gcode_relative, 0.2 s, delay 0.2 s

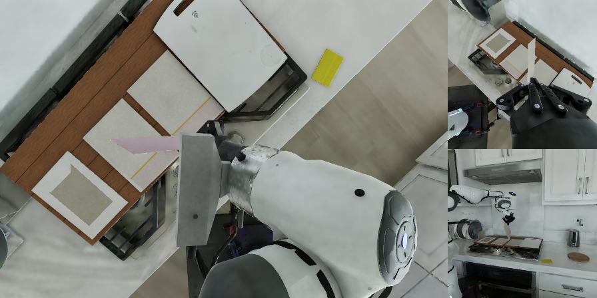R 547 202 295, 10 55 -83, 99 -12 3, 2. Camera 620 157 759, -16 -4 -99, -5 -100 4

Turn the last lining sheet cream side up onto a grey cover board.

G91 G1 X-12.4 Y21.4 Z-2.1 A-0.2 B6.0 C-1.6 S0.0
